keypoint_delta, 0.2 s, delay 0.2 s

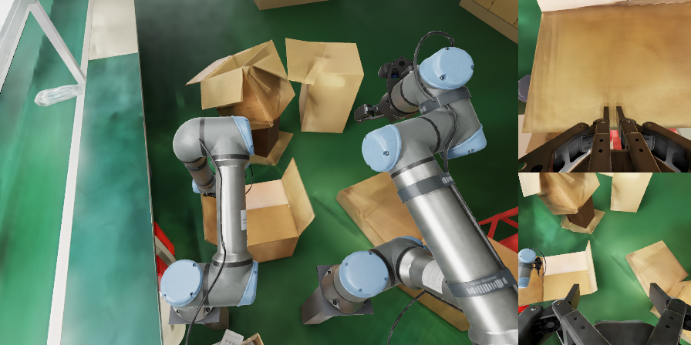R 334 564 567, -1 88 47, 100 -1 5, 88. L -271 1198 686, -64 76 -11, 16 0 -99, 11. Camera 1725, 0 83 56, 100 0 0

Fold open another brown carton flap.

L484485496498499504500500496
